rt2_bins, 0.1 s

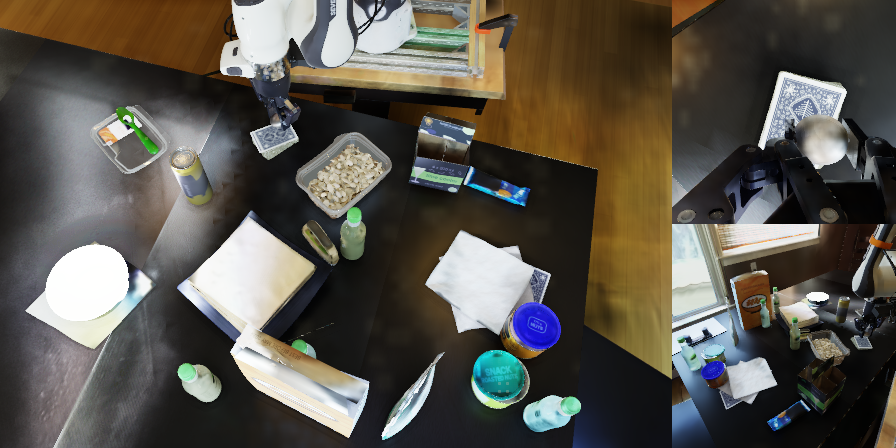R 266 -193 70, -1 2 -100, 66 75 1, 39. Camera 970 6 1001, -44 -5 -89, -10 99 0

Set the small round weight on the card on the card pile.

0 128 128 125 128 128 129 253
